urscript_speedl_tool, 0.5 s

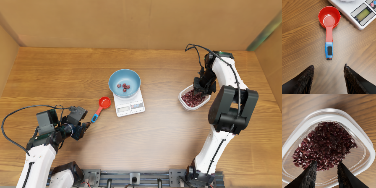R 307 716 372, -3 99 -11, 98 0 -21, 30. L -259 713 219, 31 77 55, 88 0 -48, 51. Camera 799, 1 89 46, 100 -1 0

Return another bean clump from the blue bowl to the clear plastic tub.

speedl(in_tool([0.002, -0.008, -0.066, 0.00, 0.02, -0.02]), a=5) # right
rq_move(174) # right
speedl(in_tool([0.000, 0.000, 0.000, 0.00, 0.00, 0.00]), a=5) # left
rq_move(120) # left
